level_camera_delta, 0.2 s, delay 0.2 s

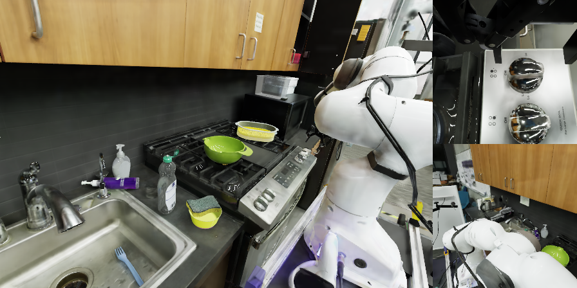R 620 430 1148, -25 95 18, 76 31 -57, 71. Camera 687, 4 39 92, 99 -11 0

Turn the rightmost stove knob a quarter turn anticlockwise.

R491524505500500500501
